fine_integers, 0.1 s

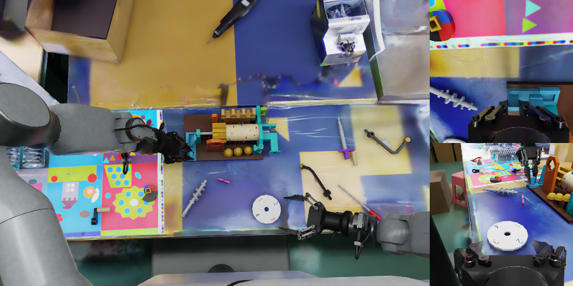R 219 -179 33, 22 84 -50, 97 -26 -1, 88. L 399 87 33, -4 -52 -85, 100 -2 -3, 20. Camera 136 23 1135, 26 -1 -96, -3 -100 0
21927,-17872,3308,-18209,-13857,-10458,8835,39908,8699,3275,19342,19182,-5726,2000

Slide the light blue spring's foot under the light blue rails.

21931,-17890,3307,-18206,-13852,-10468,8904,40185,8813,3174,19325,19247,-5617,0
